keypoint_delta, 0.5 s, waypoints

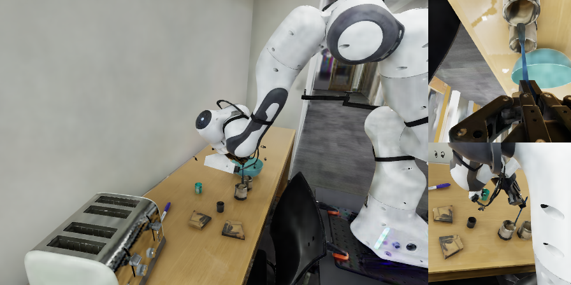R 131 434 879, 47 70 53, -79 7 61, 7. Camera 607, 1 37 93, 100 -2 0

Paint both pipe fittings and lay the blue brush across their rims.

R497480502500497504511497496
